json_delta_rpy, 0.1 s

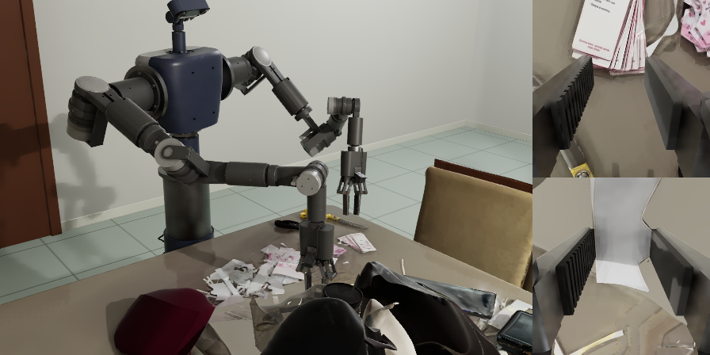R 657 -246 31, 3 1 -100, -100 -5 -3, 38. L 547 171 88, 14 -28 -95, -44 -88 20, 35. Camera 1329 -1481 863, -52 78 -34, 83 56 0

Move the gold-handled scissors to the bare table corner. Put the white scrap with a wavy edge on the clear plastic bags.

{"right": {"position": {"x": 0.4, "y": 0.8, "z": -0.7}, "grip": 0.48}, "left": {"grip": 0.46}}
